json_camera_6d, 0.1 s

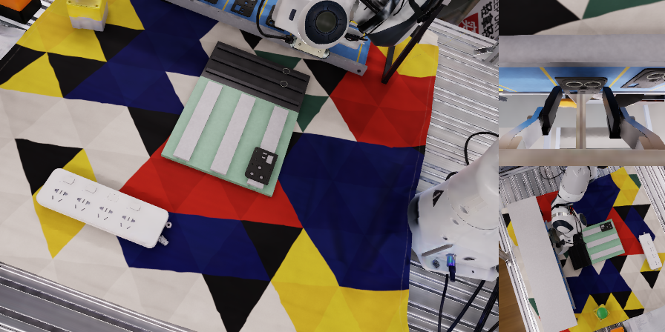R 156 -334 996, 10 -30 95, -93 -36 -2, 49. Camera 743, 18 -45 -87
{"arm": {"position": [0.156, -0.334, 0.996], "rotation": [-0.345, 0.885, 0.313, -0.934, -0.358, -0.018], "gripper": 0.049}}

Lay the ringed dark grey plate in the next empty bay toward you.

{"arm": {"position": [0.153, -0.338, 1.004], "rotation": [-0.342, 0.884, 0.319, -0.935, -0.356, -0.015], "gripper": 0.046}}
